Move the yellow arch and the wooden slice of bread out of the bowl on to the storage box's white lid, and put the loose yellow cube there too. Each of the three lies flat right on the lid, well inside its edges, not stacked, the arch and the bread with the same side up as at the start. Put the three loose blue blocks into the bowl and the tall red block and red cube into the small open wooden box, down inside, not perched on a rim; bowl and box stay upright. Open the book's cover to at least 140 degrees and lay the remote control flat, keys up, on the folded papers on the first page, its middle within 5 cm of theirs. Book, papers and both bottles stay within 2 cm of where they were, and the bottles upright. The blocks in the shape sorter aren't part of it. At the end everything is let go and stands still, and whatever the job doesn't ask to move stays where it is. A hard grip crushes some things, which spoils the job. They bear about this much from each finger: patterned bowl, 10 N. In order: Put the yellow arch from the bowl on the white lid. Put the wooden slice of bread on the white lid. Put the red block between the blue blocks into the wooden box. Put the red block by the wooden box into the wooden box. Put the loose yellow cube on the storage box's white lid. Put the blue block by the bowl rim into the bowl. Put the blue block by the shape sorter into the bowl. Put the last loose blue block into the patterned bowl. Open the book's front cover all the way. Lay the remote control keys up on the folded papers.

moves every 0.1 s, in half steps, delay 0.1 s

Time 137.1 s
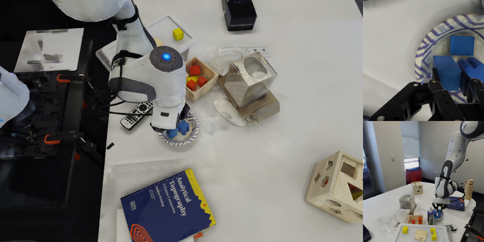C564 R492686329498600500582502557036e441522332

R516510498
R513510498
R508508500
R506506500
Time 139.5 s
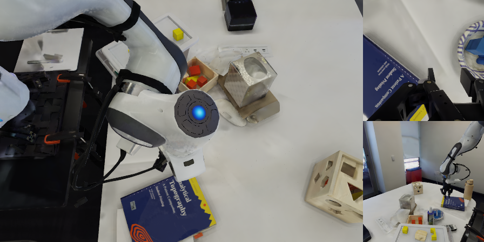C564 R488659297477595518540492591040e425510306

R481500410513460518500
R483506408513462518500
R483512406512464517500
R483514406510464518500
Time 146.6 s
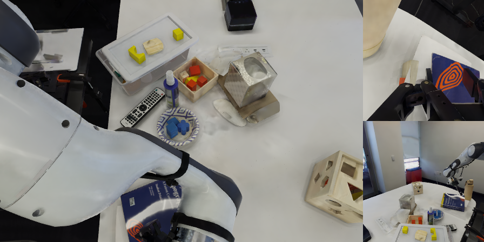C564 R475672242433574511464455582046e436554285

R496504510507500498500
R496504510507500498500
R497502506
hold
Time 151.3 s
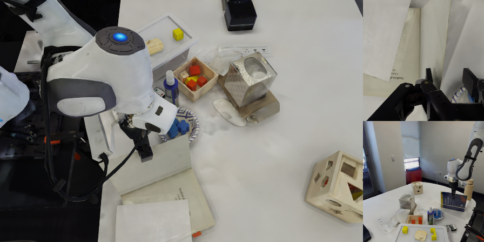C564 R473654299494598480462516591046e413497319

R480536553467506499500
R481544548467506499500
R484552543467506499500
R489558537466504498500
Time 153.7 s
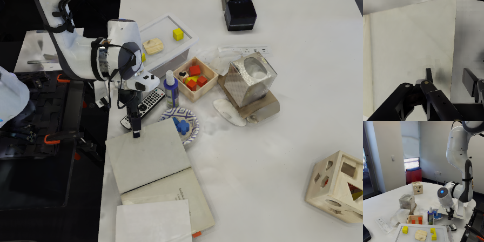C564 R462683323497586448467548581046e436517346

R509512505
R509510505
R509510505
R510510504
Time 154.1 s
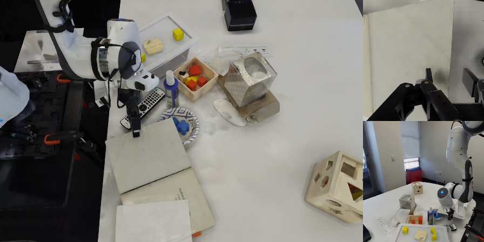C564 R461684324498586448467548581046e437518347

R510508501
R508506500
R507502498
hold
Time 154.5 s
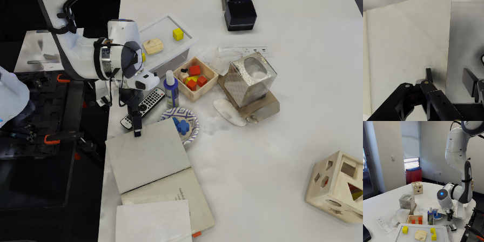C564 R463685325499585447467550580046e437519347

hold
hold
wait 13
R493468519501498501500
R488440538506496503500
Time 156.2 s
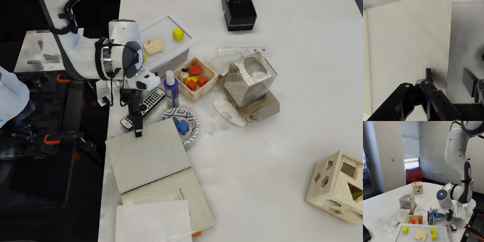C564 R463685325500585447467550580046e436518347

R487432546516484507508
R485434544526474508508
R482444539534470511511
R481456537538466512505
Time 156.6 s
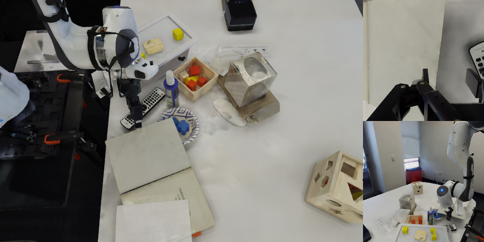C564 R462677332502589455458542580055e432512345

R480468539541464512508
R480476541541462512500
R480486544543460510508
R481492546543460510505
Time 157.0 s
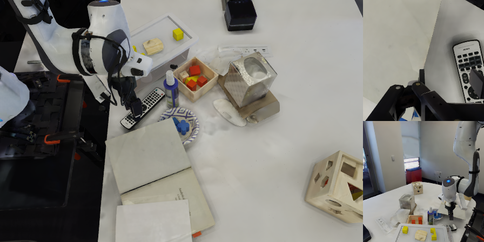C564 R460674337503596473441523578063e429507338

R487502543543460510508
R491510538541462512500
R495522534534470508505
R496532533527478507500
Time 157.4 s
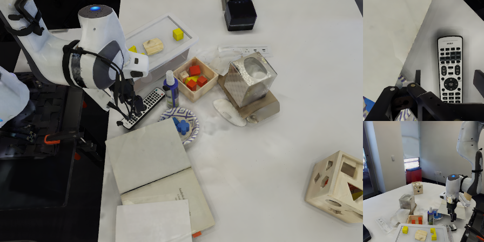C564 R458674342501600492427506568072e429508332

R498534528518486504500
R503534525511492503500
R507534518508494500500
R509532514506496500500
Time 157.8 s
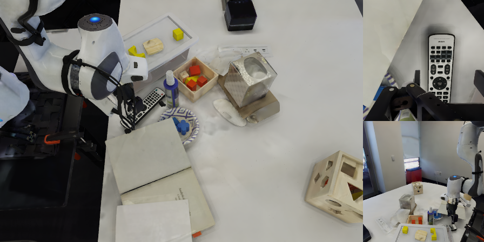C564 R456677344499600498423501564073e432511329

R509534511e534540525
R506534511
R506534511
R507528510
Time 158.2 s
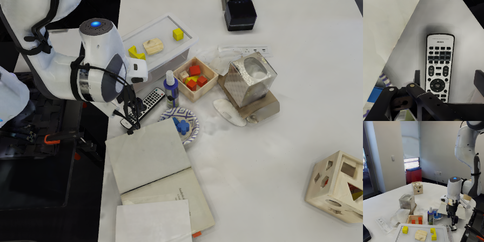C564 R455680344500600498422501563073e435514331

R509522508
R510518510
R509514511
R509512511
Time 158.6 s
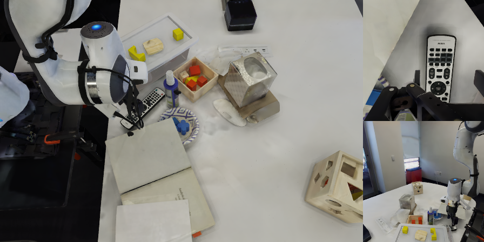C564 R456682344500600498422501563073e436516331

R507510513
R506510508
R503508506
R501506501
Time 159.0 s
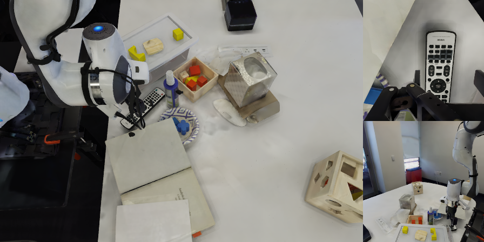C564 R457683346500600500423500563073e437517331

hold
hold
R500496497
R500496497
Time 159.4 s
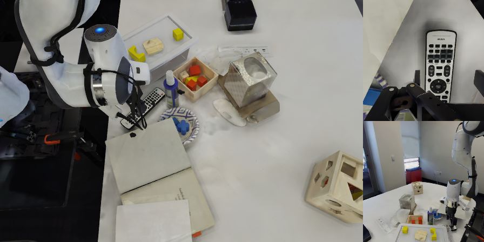C564 R457683346499600500423500563073e438518332

R499496499
R500496500
R500496500
R500496500
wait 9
R496498499
R496500499
R496500499
hold
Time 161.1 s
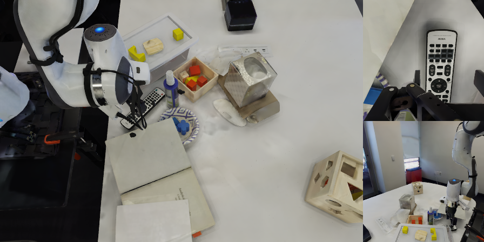C564 R457683346500600500423500563073e438517332

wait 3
R503516500
R507532501
R506546500
R507560501
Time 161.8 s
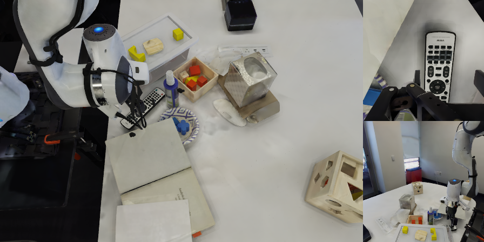C564 R456684345500600499422500562073e438518331

R509566503
R509568505
R510562507503504500500
R509556508504504498500
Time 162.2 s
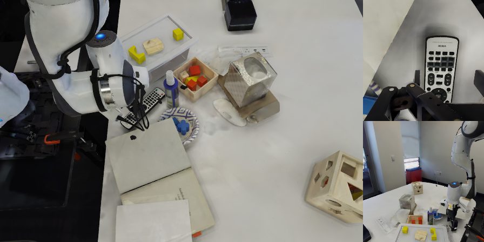C564 R455689345499600498422500562073e441523326

R509550508504504498500
R509544508504504498500
R509542508
R509542508
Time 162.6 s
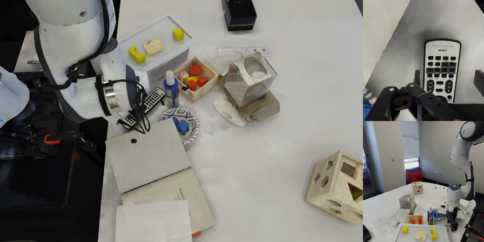C564 R455693345499600499422500562073e443527323

R509538508
R510532510
R510528510
R510524510
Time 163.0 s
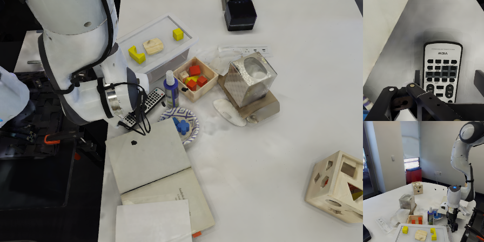C564 R454695345499600499422499562073e443529322

R511522508
R511520508
R510520507
R506516506
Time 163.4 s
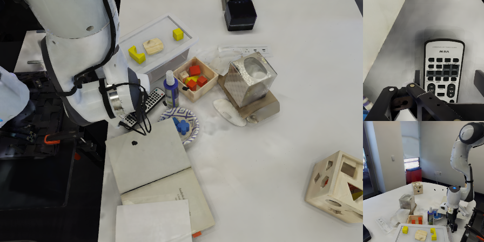C564 R455697345500600500422500563073e444530321

R502510504
hold
hold
R500494500
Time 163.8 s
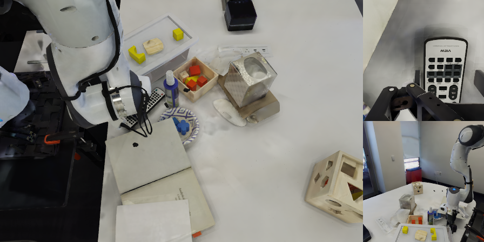C564 R456699346499600501423499564073e445532320

R500494497
R500494497
R500494497
R500494497
R500494497
R500494497
R500494497
R500494497
R499496499
R496496499
R496498499
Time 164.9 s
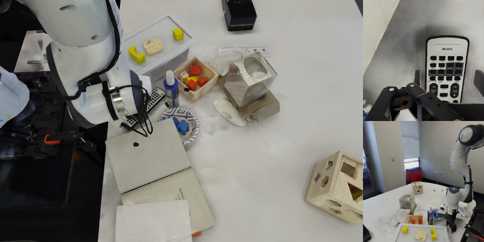C564 R456698346500600501423500564073e445532320

R494498500
R496498499
hold
hold
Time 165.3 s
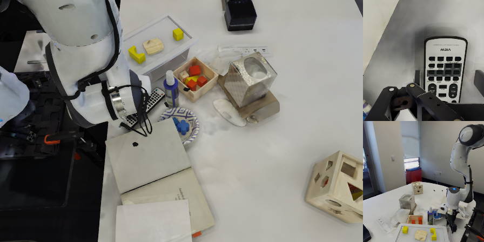C564 R456698346500600501423499564073e445532320

hold
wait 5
R500500500500500500460
R500500500500500500460
R500500500500500500460
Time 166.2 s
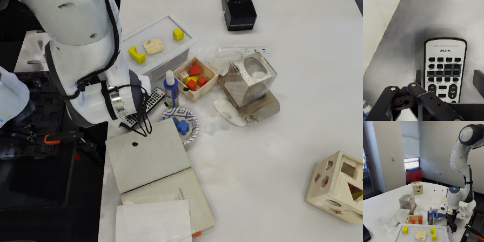C564 R456698346500600500423499563061e445532320

R500500500500500500460
R500502500500500500460
R500502500500500500460
R499502501500500500460
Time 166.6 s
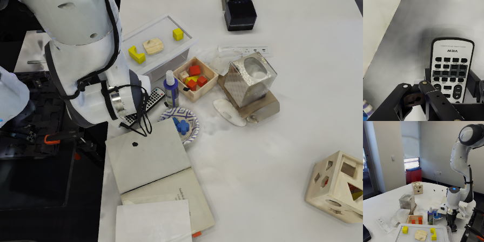C564 R456698346500600500423500564049e445531320

R500502500500500500460
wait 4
R491462495
R483424486
R483380478
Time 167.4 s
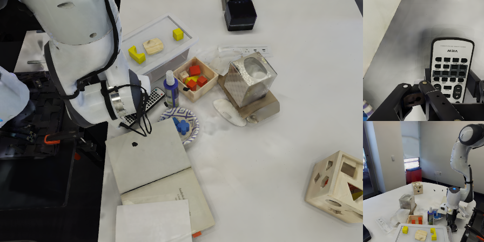C564 R454696345499600500423500563049e443528323

R488346475
R498340459501492499490
R505346452501482496490
R509380445501474496490e446442620
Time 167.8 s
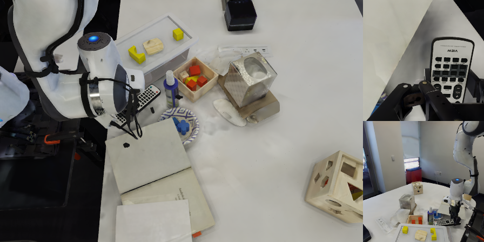C564 R452678337498600499421499562049e436516334

R510410435501466496490e466466559
R511444422501480499490
R508466414504492501490
R511480411504502501490
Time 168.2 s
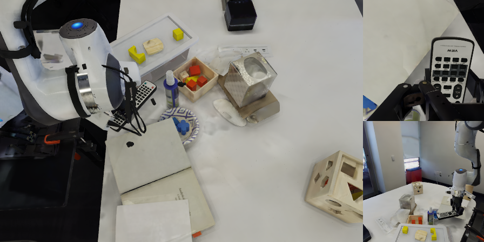C564 R454667327500600498415501553049e431510344

R517490411504506501490e519514443
R522500410506508500490e526522436
R526506409507510501490
R529510412507518501490
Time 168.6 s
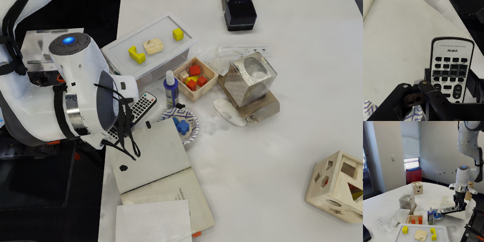C564 R455665314501600497418502557049e432511338

R529516412506520503490e537544441
R528518410506522503490e537548441
R529520412506524503490
R529522415507526501490
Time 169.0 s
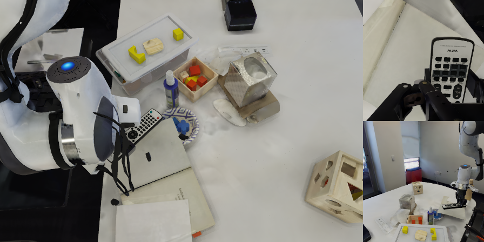C564 R458665300501600497425503566049e435514330

R528524416509524503490
R527526415509526503490e533560434
R526526412506526503490e530560431
R526526412506528503490
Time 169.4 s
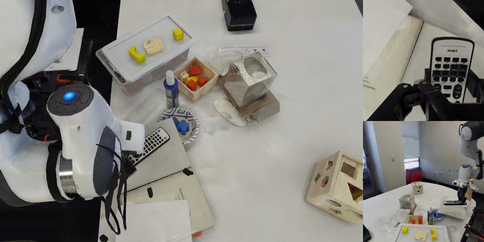C564 R460667288501600497434503575049e438519323

R529526415507528501490
R528528416509528503490
R527530417509528503490e507560404
R529530417510528501490
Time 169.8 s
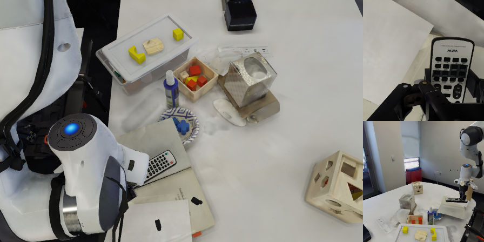C564 R463669275500600496446503584049e439525314

R532528414508530500490
R532528412508530500490
R531526419510530501490
R529524441510522501490
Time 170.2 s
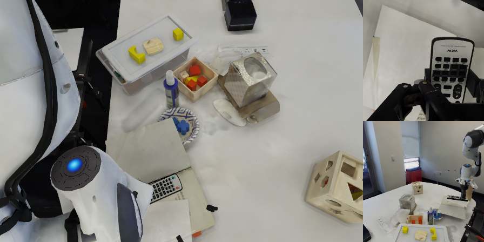C564 R465671262500600497458503591049e437529301

R530526448508522500490
R527528457508522500490
R520530464509520503490
R515530470506518500490
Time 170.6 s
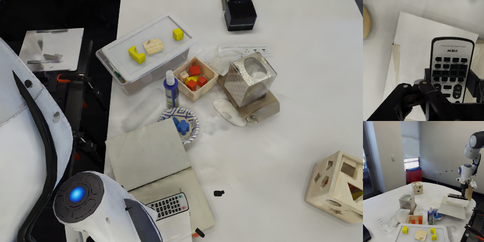C564 R469673254502600496467504594049e433534291

R508524483507512501490
R504518493509508503490
R501512499509504503490
R500510500509504503490
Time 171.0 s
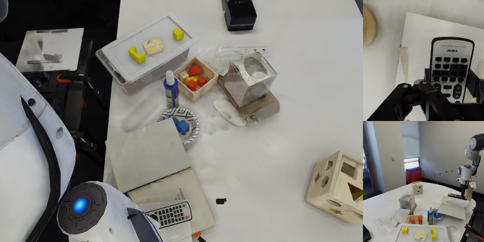C564 R470675252503600496471505596049e433536289

R499508501507504504490
R499508501507504504490
R497510500506502503490
R496508499
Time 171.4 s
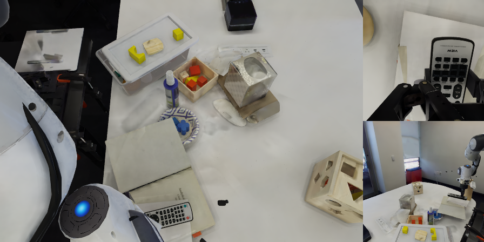C564 R471676252503600498473503596049e433538288

R491506497
R489500500
R489496503
R490494504502496504490
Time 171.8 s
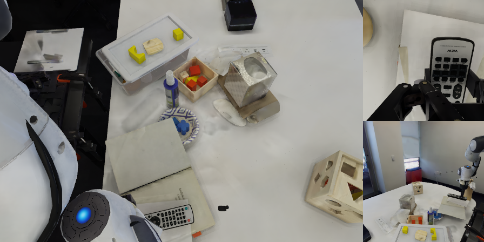C564 R471677251503600499474502597049e433540287

R490492504502496504490
R489494503500496503490
R487494502500496503490
R489494500
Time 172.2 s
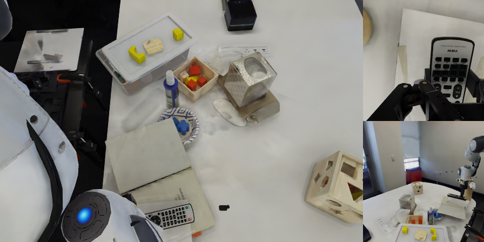C564 R471677252503600500474501597049e433540287

R489494500
R490496499
R490496499
R491496497
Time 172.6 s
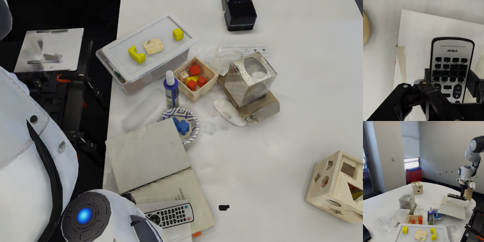C564 R471677252502600500474500597049e433540287

R493496496
R493496496
R494498494
R496498493
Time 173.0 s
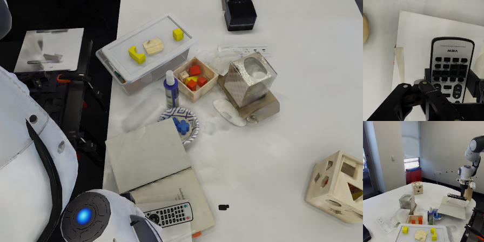C564 R470676253502600501474500596049e433539287

R497500492
R498502490
R500504489
R503504489
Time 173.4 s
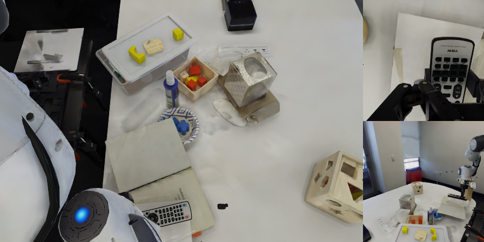C564 R470676253501600501474499596049e433539287

R503504489
R508520483496502502490
R512534479494508503490
R511534480494508503490
R507544481496510504490
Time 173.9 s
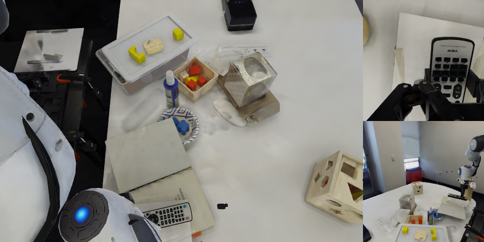C564 R470677253502600500475501597049e433539287

R504550484496510504490
R503550486496508504490
R501548487496506504490
R500542489496504504490
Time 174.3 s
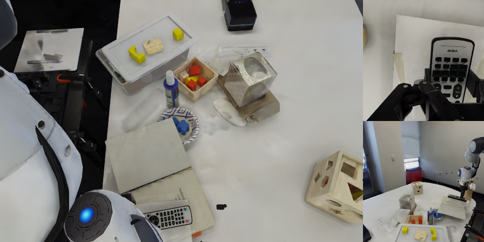C564 R470681253501600500478500598049e434542287

R500540489497504503490
R501536487e524538518
R503536489e527538521
R516534498499510499490
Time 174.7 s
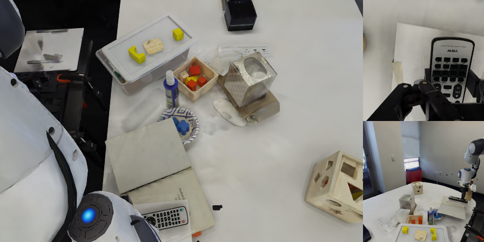C564 R464684249496600496472503596049e435544287

R544530523505518491490
R556526534507522487490
R559524534508524486490
R559524534508526486490
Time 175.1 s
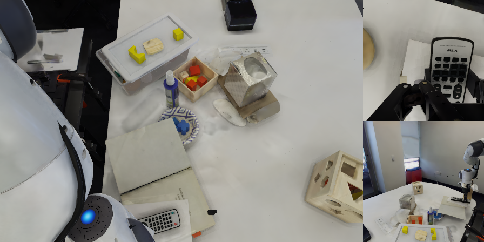C564 R462684248494600494468504595049e436545289

R557524533508528486490
R557524533508528486490
R559522531508528486490
R559518531508526486490
